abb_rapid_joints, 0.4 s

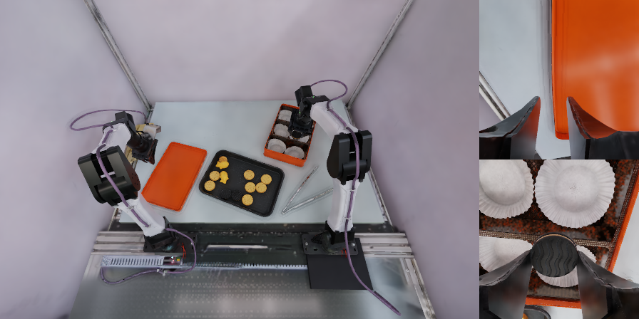R joints 11 124 107 -53 9 24, 470 -227 97, 37 -8 -93, -26 -96 -2, 44. L joints 23 106 81 -54 9 38, 335 440 86, 24 -8 -97, -28 -96 1, 28. Camera -119 13 857, 51 3 -86, 1 -100 -3
T_ROB_R: MoveAbsJ [10.6,123.6,107.4,-52.9,8.6,24.1], vmax, fine, tool0;
T_ROB_R: g_MoveTo 44.1;
T_ROB_L: MoveAbsJ [22.7,106.4,81.1,-53.9,9.0,38.1], vmax, fine, tool0;
T_ROB_L: g_MoveTo 27.6;

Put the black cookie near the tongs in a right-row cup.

T_ROB_R: MoveAbsJ [7.5,135.8,128.8,-63.3,11.4,29.5], vmax, fine, tool0;
T_ROB_R: g_MoveTo 32.7;
T_ROB_L: g_MoveTo 26.0;
